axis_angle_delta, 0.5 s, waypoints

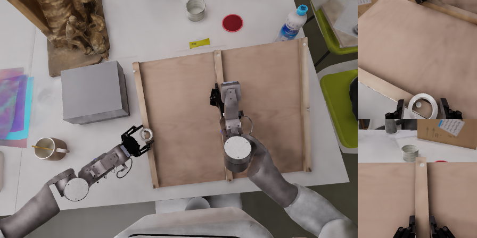R 439 -136 156, 92 0 -40, 0 -100 -1, 20. L 312 138 122, 55 -70 -46, -83 -47 -30, 56. Camera 157 -32 851, 26 7 -96, -10 -99 -9

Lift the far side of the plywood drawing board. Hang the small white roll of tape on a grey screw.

right gripper: 0.0
left position: -1.1 1.2 2.8; rotation: 0.99 -0.07 -0.10 0.3; gripper: 7.0
